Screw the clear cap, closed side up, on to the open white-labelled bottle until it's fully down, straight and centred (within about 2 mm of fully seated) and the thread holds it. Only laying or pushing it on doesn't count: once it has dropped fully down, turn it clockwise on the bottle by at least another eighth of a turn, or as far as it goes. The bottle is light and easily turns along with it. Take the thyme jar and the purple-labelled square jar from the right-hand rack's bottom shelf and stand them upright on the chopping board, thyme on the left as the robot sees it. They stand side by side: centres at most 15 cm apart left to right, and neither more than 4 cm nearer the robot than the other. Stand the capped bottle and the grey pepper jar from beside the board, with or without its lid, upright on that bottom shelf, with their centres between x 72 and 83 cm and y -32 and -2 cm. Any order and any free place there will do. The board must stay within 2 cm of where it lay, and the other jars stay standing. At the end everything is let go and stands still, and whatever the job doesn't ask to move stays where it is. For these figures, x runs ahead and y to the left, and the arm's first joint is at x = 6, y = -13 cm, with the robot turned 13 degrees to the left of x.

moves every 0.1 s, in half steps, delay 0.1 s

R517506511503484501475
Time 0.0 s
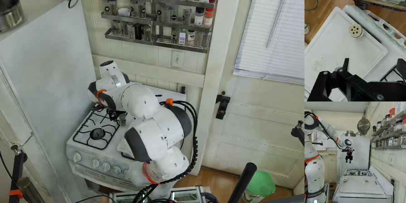C543 R460747465521596484407515466086e499653370

R531514520504468500475
R548520531507454502478
R557526534509448501488
R561526531511444502500
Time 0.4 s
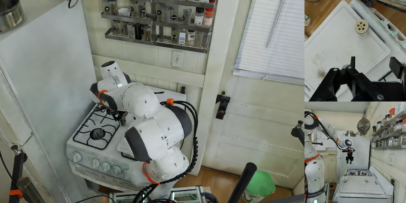C543 R465749469523597489414515451061e500653370

R562524528511442502500
R560520525514442503500
R560518523514442503500
R558518523514442503500
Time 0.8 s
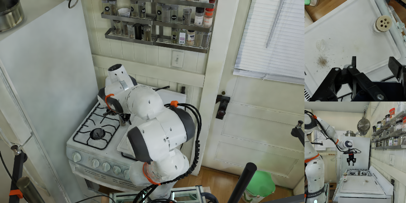C543 R473753475523597499430515430062e502653368

R557520521513440501500
R555520522513440501500
R555520522513440501500
R555520522514442503500
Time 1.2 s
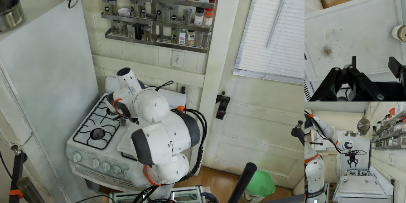C543 R481756480520597509452518414062e505654365

R553520523512442504500
R553520523511442507500
R551520524511440507500
R550520524509440507500
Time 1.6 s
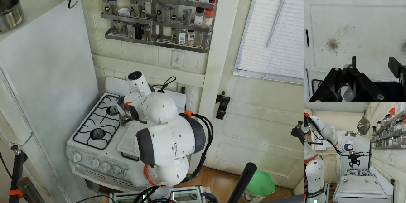C543 R489759485514597518476521405062e509655364

R547520523509440507500
R543518524508440510500
R541520525508442510500
R542520527508442510500
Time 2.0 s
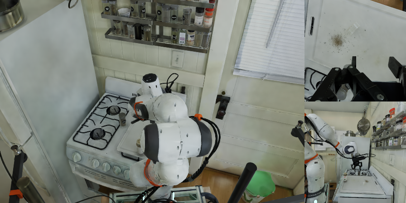C543 R498762489504597523503523403062e514655366

R540524528507442508500
R539524530507442508500
R538524533505442509500
R537522537506442511500
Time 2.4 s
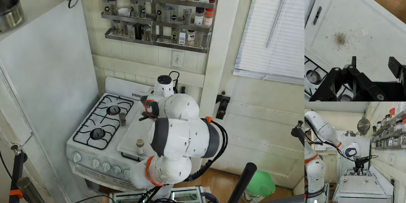C543 R505766492494597524530525408062e520656369

R539520543506444511500
R538526546506446511500
R534532545505452509500
R524532542504460505500
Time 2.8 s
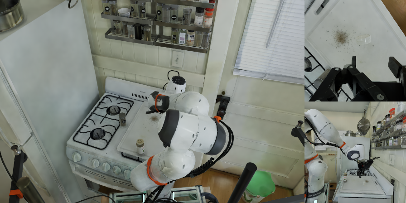C543 R511769497481596522552529419062e526656376

R511532536503474503500
R503530531503486501500
R496528525504492500500
R497524520504494500500
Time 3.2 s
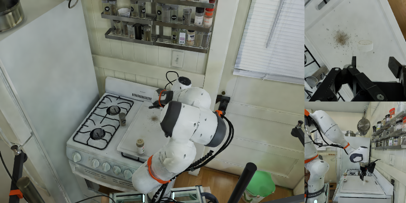C543 R513774500478595521559530425062e527655383

R496522517
R497520516
R497518516
R497518514
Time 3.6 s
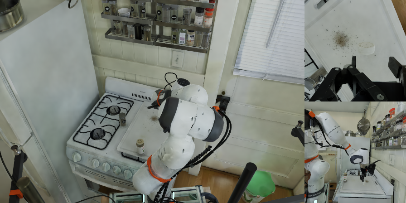C543 R512778501478595521560530426062e526655387

R499512513
R500508511
R500502511
R500500511
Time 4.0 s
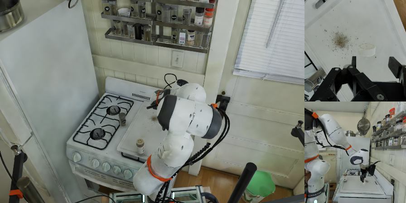C543 R512779501478596520560529426062e525654389

R500498511
R500498511
R501498508
R500498504
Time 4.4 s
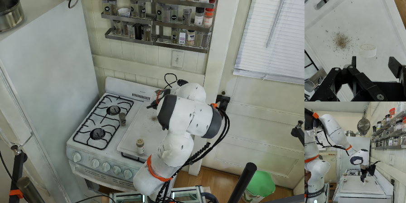C543 R512779502478595522560531427062e525654390

hold
hold
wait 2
R495520504500498500500
R492540507500494500500
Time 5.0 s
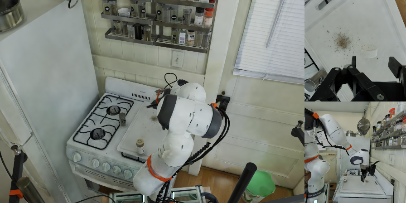C543 R512779503477595522561532427062e524654391

R494538507
R496542506499496496500
R496538508
R498528507e497502533
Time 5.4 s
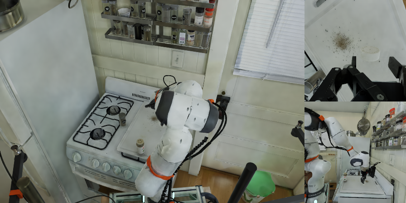C543 R510785504476595522562532428062e523654396

R498526507e504504528
R496524506
R495522504
R497516503
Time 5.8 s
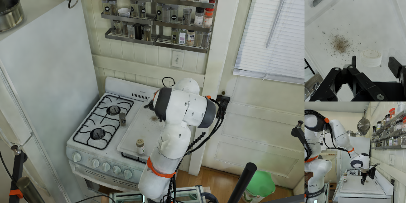C543 R510789505477595522562532428062e522655401

R497514503e519508512
R497514503e524510512
R495516504
R491518503
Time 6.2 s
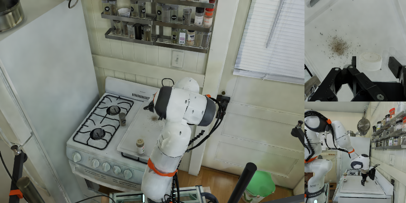C543 R510792505478595521563531429062e523655403

R487512505
R488506502
R490502502e530508500
R492500501e529508498
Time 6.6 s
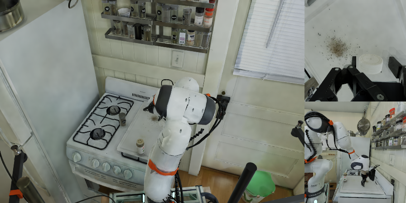C543 R510794505478595521564530429062e523656405

R492500501
R490498502
R490498502
R492498501
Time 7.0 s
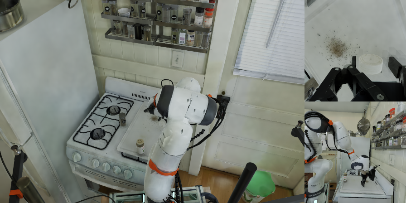C543 R509794505478595521563530429062e525656405

hold
hold
hold
R504500500
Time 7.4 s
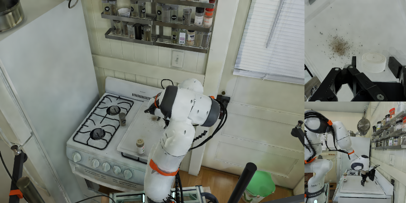C543 R508793506476595522562532428062e527657405

R506500500
R506500500
R504500499
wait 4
R502500499499498498460
R502500499499498498460
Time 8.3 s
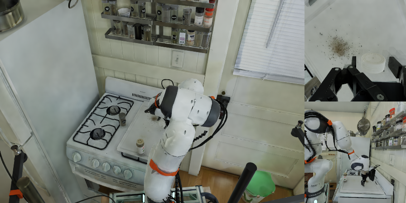C543 R508793506476595522562532428059e527657405

R502500499499500498460
R502500499499500498460
R502502499499500498460
R499502498499500498460
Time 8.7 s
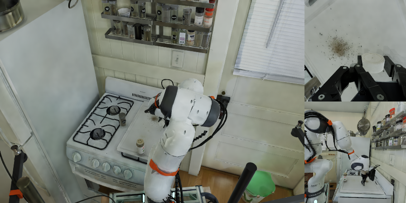C543 R509793506477595522562531429043e527657405

R499502498498500501460
hold
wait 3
R497460497499502498490
R497424497501502497490
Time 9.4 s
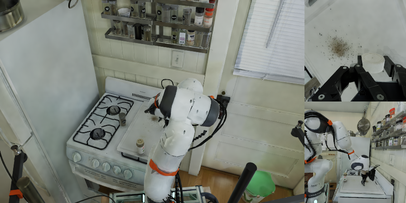C543 R508793506477595521563531429043e526656403

R499424496e495488429
R498412490512512485490e490486405
R496406482519520476490
R484408474527524471490
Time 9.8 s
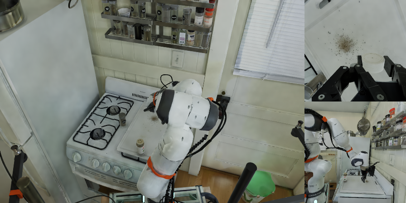C543 R509782506485596524563528427043e522654394

R475410467533528468490e464494368
R472410466538528469490
R473414463540528470490
R477416462538528471490
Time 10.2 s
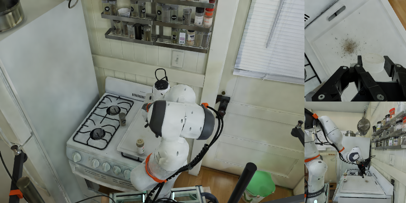C543 R505770504508592538559527423043e515653381

R481418460538528469490
R485420459537528467490
R490420457535530463490
R494420455535532461490
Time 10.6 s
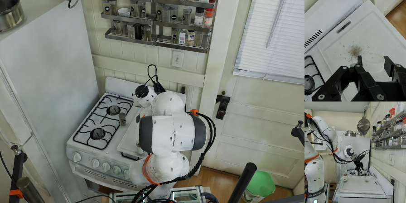C543 R501759500529581551553530421043e507654368

R496422455533532462490
R495428451530532461490
R494436449528534460490
R491448446521536458490
